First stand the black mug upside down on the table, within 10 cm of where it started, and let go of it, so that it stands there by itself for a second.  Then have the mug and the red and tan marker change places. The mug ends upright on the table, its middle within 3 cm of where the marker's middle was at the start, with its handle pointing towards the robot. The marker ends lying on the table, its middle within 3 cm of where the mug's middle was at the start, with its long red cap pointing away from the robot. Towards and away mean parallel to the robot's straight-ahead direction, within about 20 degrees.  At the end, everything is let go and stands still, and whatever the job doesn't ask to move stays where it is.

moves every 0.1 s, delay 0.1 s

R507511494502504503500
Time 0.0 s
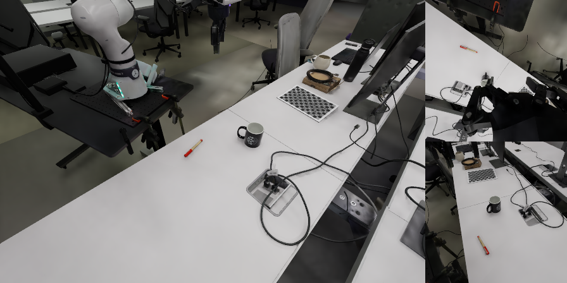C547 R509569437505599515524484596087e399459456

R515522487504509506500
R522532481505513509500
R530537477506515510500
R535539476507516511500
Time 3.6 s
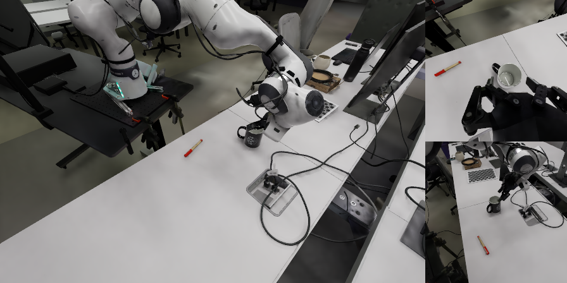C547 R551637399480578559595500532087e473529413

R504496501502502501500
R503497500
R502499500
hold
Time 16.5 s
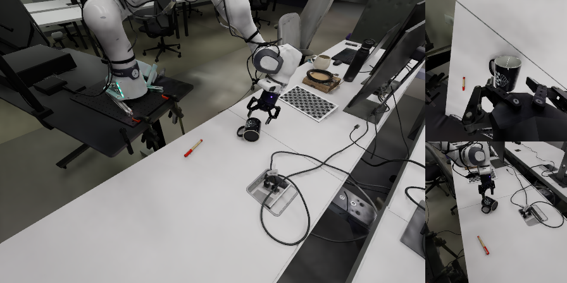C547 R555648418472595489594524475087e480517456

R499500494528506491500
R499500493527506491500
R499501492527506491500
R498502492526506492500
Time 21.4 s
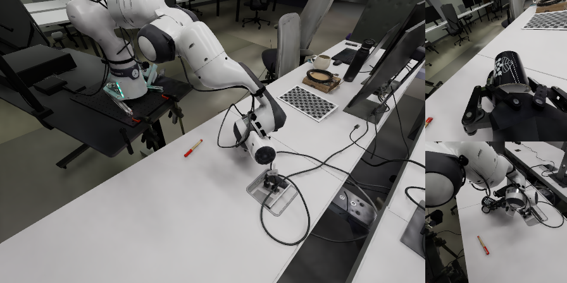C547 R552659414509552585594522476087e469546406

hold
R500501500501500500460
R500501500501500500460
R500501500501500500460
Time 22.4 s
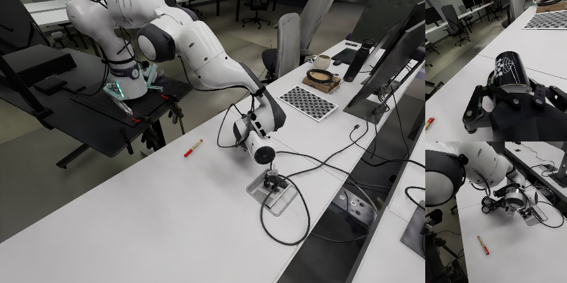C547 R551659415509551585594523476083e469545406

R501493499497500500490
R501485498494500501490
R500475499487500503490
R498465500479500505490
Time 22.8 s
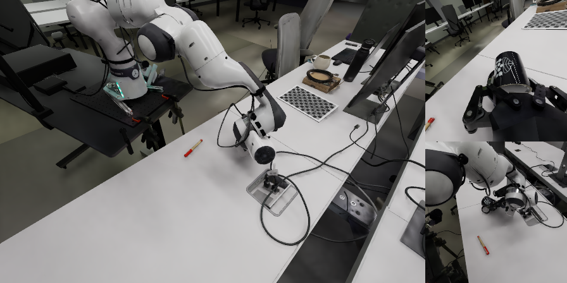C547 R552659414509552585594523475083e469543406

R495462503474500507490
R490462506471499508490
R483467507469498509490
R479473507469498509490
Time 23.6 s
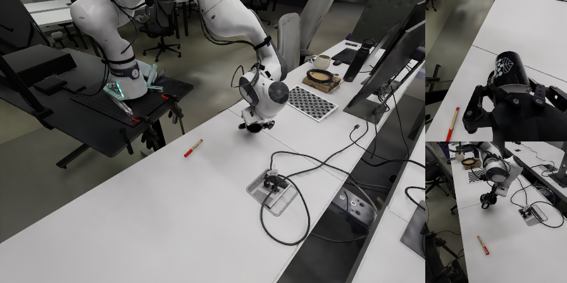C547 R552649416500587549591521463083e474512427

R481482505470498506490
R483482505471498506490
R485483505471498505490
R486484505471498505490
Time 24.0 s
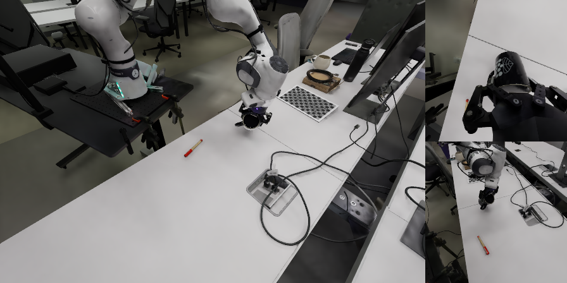C547 R547647418490598519589518457083e475504444

R488486505471498505490
R489487505471497505490
R492490504471497504490
R494493503472497504490
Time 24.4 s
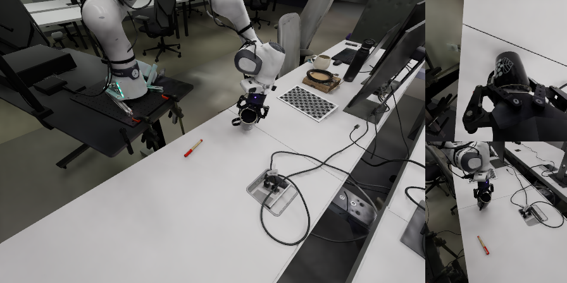C547 R544645421482598492587513453083e474504461

R497498501471496504490
R499502500471496505490
R500504498474496505490
R503503498477496505490
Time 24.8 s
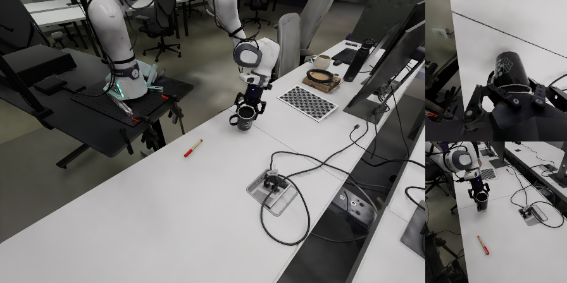C547 R541646423476591467587504450083e473508475

R507506496484496503490
R510507494490496502490
R510506493495496501490
R510504493497496501490
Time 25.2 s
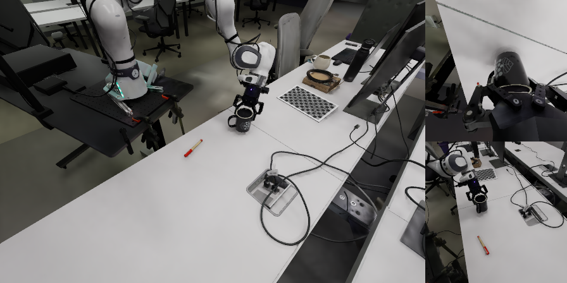C547 R540649423474586456587501450083e473514482

R509503495498496501490
R509502497499496500490
R509502498499496500490
R508503499499496500490
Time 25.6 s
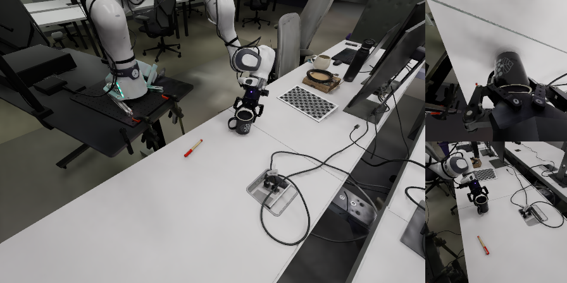C547 R540651422474585455587500450083e474517483

R509504499500496500490
R509505499500496500490
R509504500500496500490
R509502500500496500490
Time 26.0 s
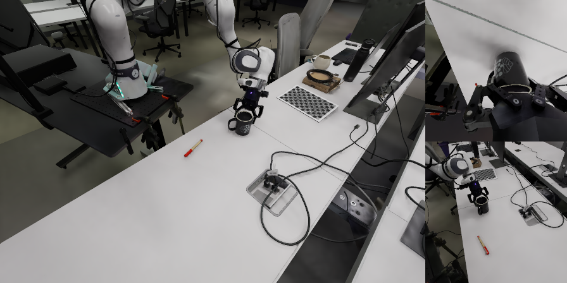C547 R540653422473585454587500450083e474518483

R509501501501496500490
R509499501501496500490
R509499501501496500490
R509499501501496500490
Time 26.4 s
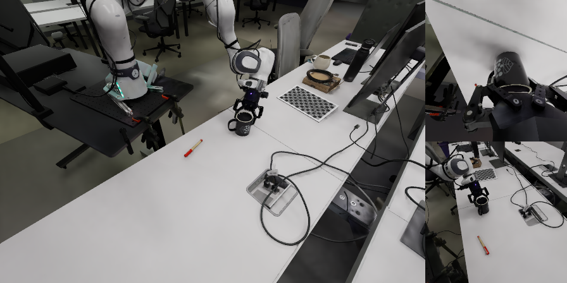C547 R541653421474584453587500450083e475519483

R508499501501497500490
R505500501
R502500501
R500499501
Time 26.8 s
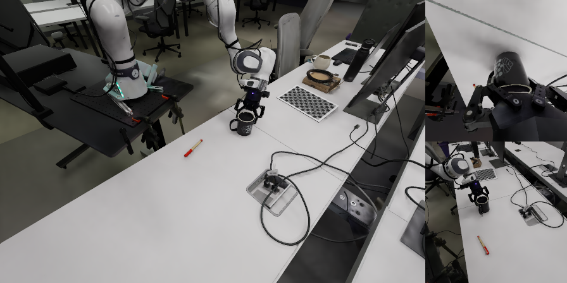C547 R543653422475585453588500452083e475519482

R500499501
hold
hold
hold
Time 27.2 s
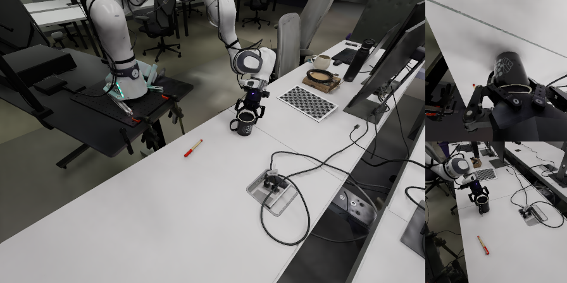C547 R543653422475585453588500453083e475519482

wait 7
R498499500
R498500500
R498500500
R497500500
R499500500500500500514
R501500500
hold
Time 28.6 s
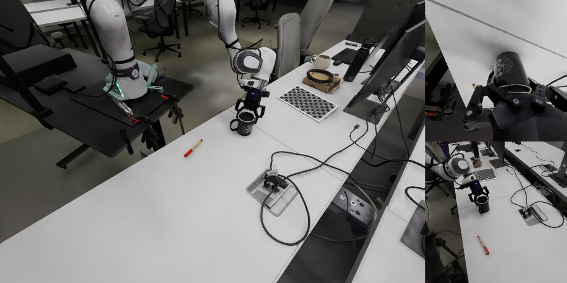C547 R543653422475585453588500453087e475519482

hold
R502493503
R503487506
R502475509
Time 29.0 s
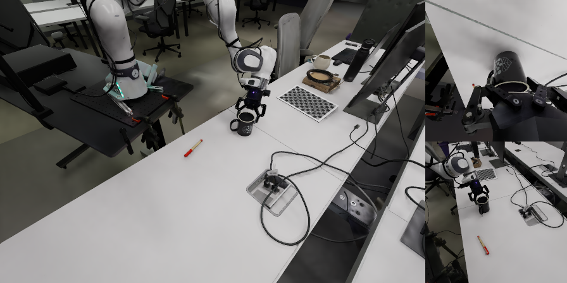C547 R544651422476585454588500453087e474517482

R501465511
R488463505503500499500
R475465498507501497500
R461474489511502495500
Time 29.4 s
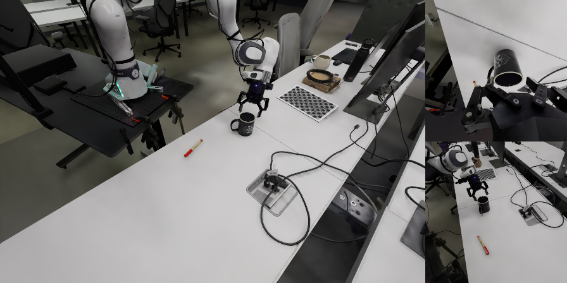C547 R545643424477587456588499453087e472511481

R453483484513502493500
R451490484514502492500
R450495484515503491500
R451498485516503491500
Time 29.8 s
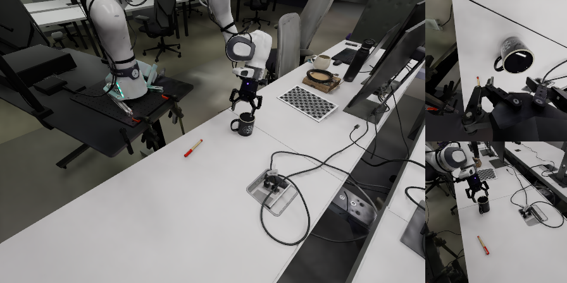C547 R533638417483593466588499452087e467497474

R455499487516503491500
R456502486516503491500
R458504485516503490500
R459505485515503490500
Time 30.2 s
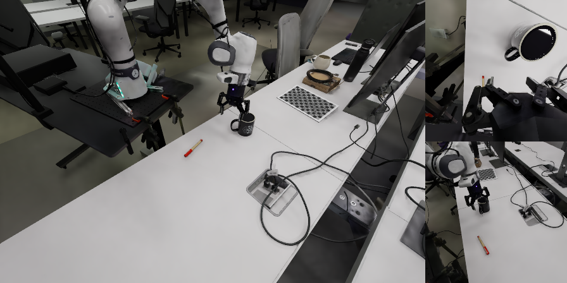C547 R519639412490598481587500451087e463487462

R459507483514504490500
R459508481514504491500
R460508481514504491500
R459509479514504492460
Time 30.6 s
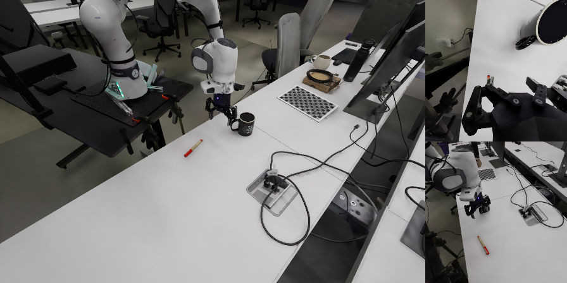C547 R509641407498600494586499450087e459483447

R459510478514504492460
R459511479513504492462
R459512480513504492472
R459514481513504492482
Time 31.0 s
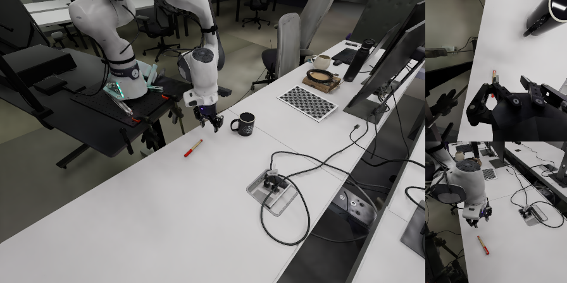C547 R495644399508599510585499448052e450481426

R462514483513504493493
R472514489510504495500
R477515495510504496500
R483517500510504497500
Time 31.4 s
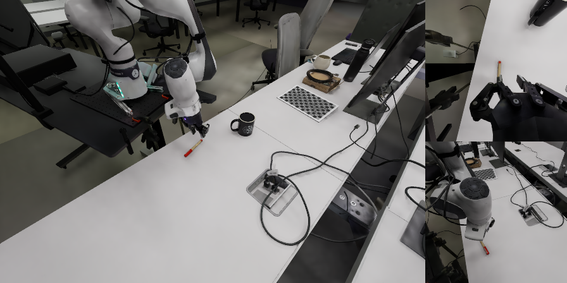C547 R485644393514597518585497447045e441481413

R485517502510504498500
R486517501509504498500
R489516501509504498500
R492515501508504498500
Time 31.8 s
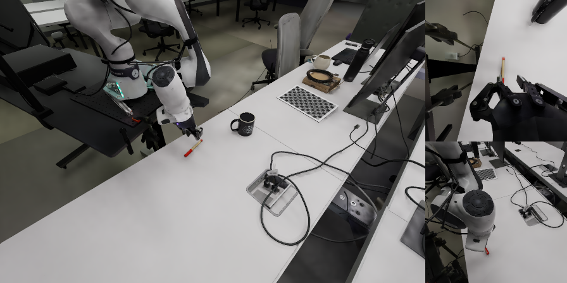C547 R480645391517596523585498447045e437481408

R494515501508504498500
R496515501507504498500
R497515501507504498500
R498515500507505498500
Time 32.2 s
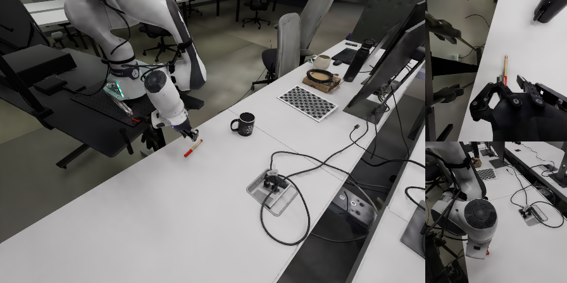C547 R476646390519595527585498447045e434482405

R500514501507505499500
R503514502506505499500
R505513503505504500500
R505513503504504500500
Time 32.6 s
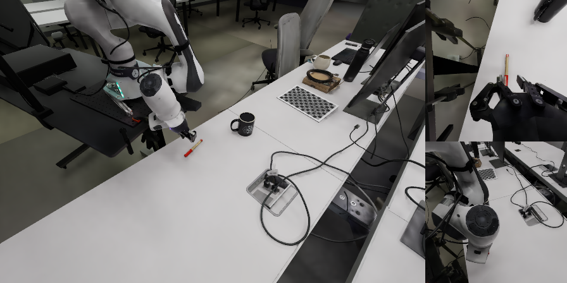C547 R475647389520594528585498447045e433482404

R505513503504504500500
R505513503504504500500
R504512503504503500500
R503510501503502500500
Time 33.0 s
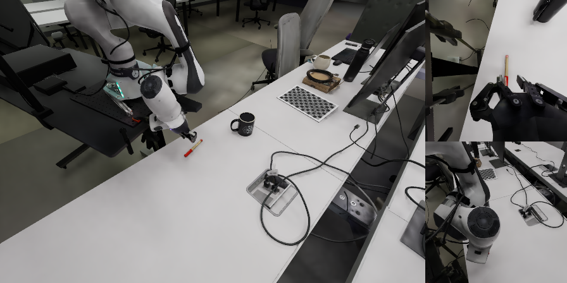C547 R476648390521593530584499445045e433483403

R501506500
R499502499
R499499499
R499497499
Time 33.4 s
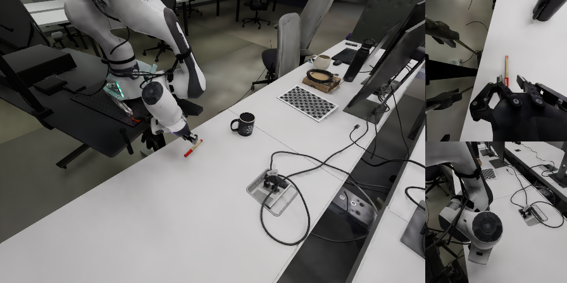C547 R477651390521592532583500444045e434486401

R499497500
R499497501
R499497501
R499497501
R499497501
R499497500
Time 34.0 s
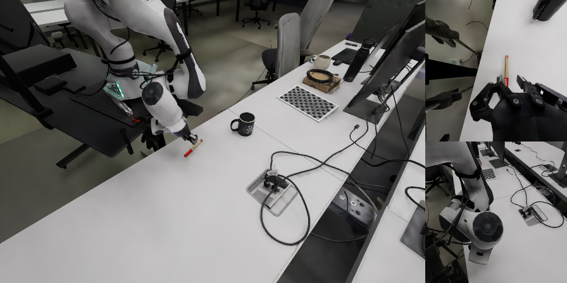C547 R477651390521593532583500444045e434486401

R499497500
R498497500
R498498501
R498498502
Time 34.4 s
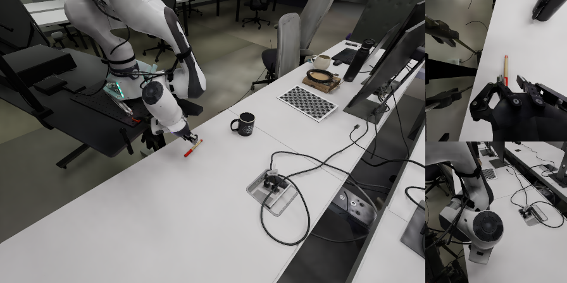C547 R477650390521593531583500444045e434486401

R498499502
R498500502
hold
hold
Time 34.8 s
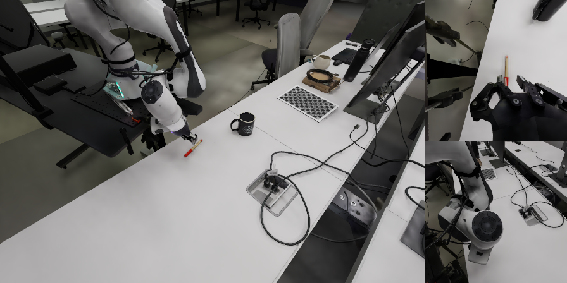C547 R476650390521593531583500444045e434485401

hold
R503511503
R505520505500501500500
R507527507
R507528505
